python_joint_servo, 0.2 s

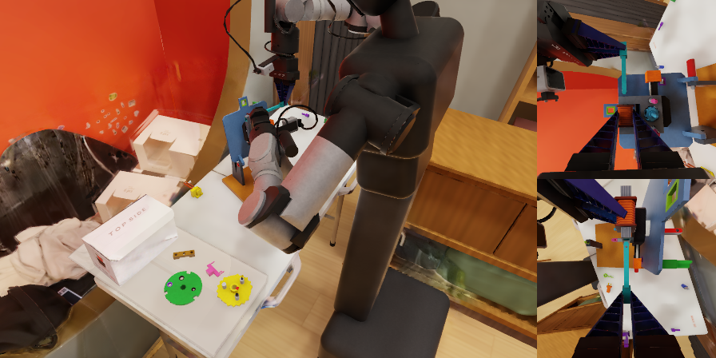R joints -76 -57 54 -95 -100 88 -106, 363 -119 267, -14 33 -93, 92 -31 -24, 14. L joints -21 53 -48 -124 -18 16 114, 395 0 264, 61 -76 -21, -21 10 -97, 26. Camera -172 843 942, 38 -62 -68, -85 -53 0
right.servo_j([-1.321, -1.003, 0.939, -1.651, -1.751, 1.534, -1.851])
right.gripper.move(0.014)
left.servo_j([-0.364, 0.929, -0.843, -2.159, -0.322, 0.277, 1.982])
left.gripper.move(0.026)

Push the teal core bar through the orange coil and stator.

right.servo_j([-1.337, -0.970, 0.948, -1.625, -1.743, 1.534, -1.844])
right.gripper.move(0.000)
left.servo_j([-0.362, 0.920, -0.844, -2.166, -0.331, 0.297, 1.989])
left.gripper.move(0.000)
